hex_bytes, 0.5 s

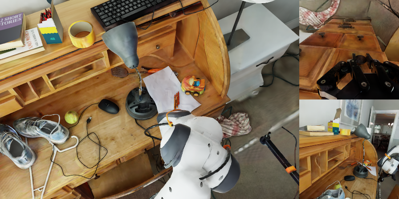R 180 1273 492, -3 94 33, -87 14 -47, 31. Camera 1311, 0 87 49, 100 0 0

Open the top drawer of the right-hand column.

9D180377480982480DFFF
